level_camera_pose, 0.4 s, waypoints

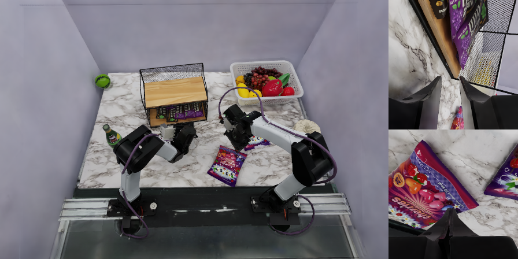R 195 893 418, -10 98 14, 84 0 55, 0. L -19 914 560, -2 40 92, 14 -91 40, 25. Camera 954, 0 86 51, 100 0 0
R549723355490598514584500555000 L495728390498540592514409540025

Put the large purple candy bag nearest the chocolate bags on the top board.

R549723355490598515584500555000 L501723377502528596561423521026
